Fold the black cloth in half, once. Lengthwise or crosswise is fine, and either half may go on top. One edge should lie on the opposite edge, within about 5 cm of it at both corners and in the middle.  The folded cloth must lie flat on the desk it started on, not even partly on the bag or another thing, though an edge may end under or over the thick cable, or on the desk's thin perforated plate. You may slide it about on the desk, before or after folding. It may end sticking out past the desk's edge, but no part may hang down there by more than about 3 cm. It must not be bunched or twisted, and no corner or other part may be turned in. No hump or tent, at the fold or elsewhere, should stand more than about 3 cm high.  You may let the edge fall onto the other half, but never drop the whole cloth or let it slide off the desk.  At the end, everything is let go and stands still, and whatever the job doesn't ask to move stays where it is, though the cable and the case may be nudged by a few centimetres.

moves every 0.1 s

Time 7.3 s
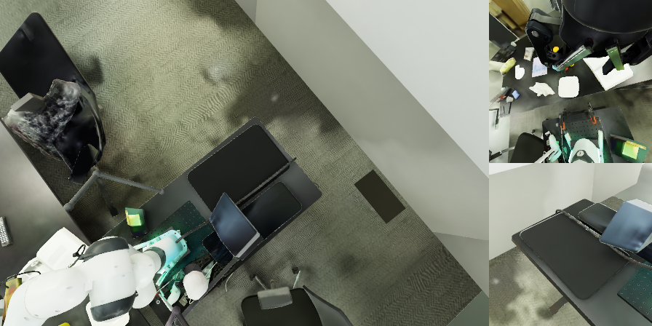C582 R304764145518595476542471414084e407688196

R501497508501502500471
R502494516501504500471
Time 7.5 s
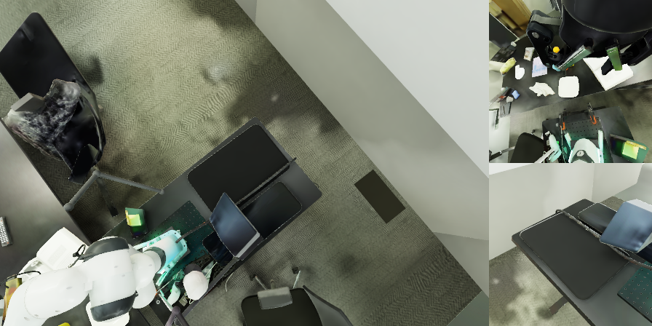C582 R304764145518595476541471414076e407688196

R505486535503508501475
R508478554505512501484
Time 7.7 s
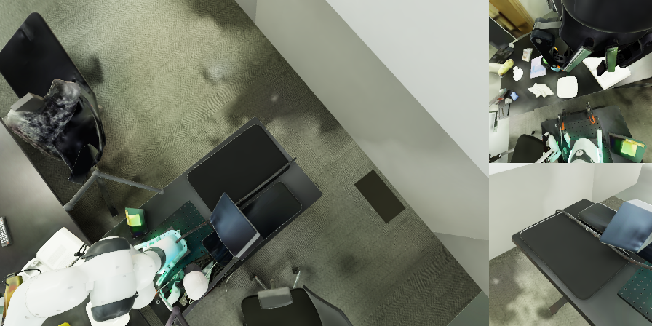C582 R304763149517596477538472412059e408688196

R513469572506516501493
R516462582506519502500
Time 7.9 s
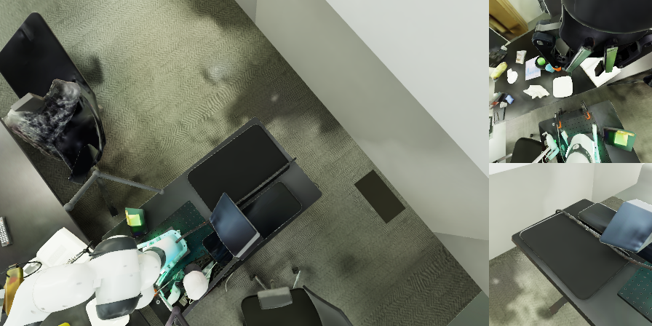C582 R304760159515597479532475409056e412689197

R518459587507521502500
R520460588507521502500
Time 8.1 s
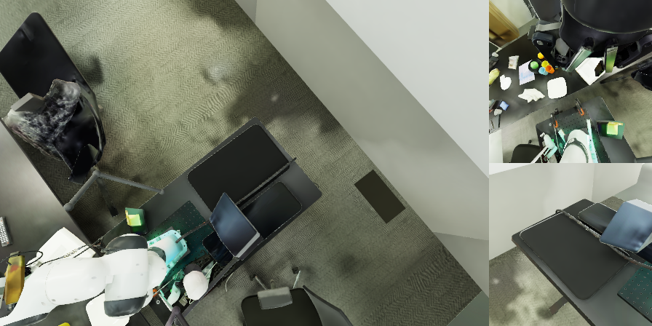C582 R306755173512597480523478405056e418691197

R521462587508522502500
R521464586508522501500
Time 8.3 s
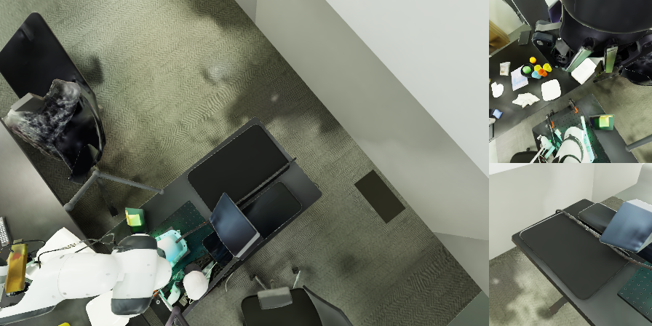C582 R309750186508598482513481403056e422693197

R522467586509523501500
R523469586509523500500
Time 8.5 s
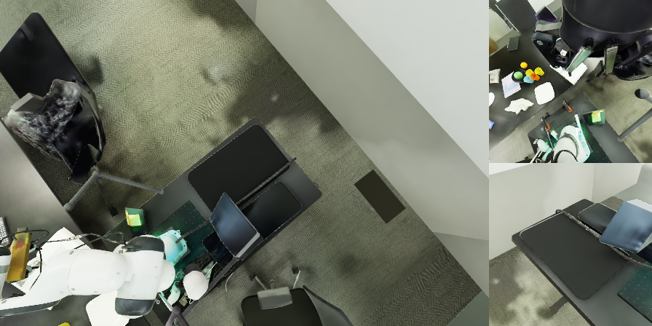C582 R311746199505599485502485401056e426694195

R526472586509523500500
R529474585509524500500
